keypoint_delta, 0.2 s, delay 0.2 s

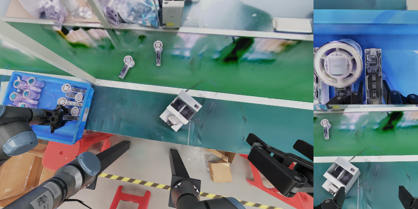R 222 237 -41, 6 88 47, 99 0 -14, 88. L -588 623 12, 0 100 -1, -16 -1 -99, 34. Camera 654, -6 99 14, 100 7 0

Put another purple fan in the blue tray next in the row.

R500500500496500501504500499 L500483501500500504499499495
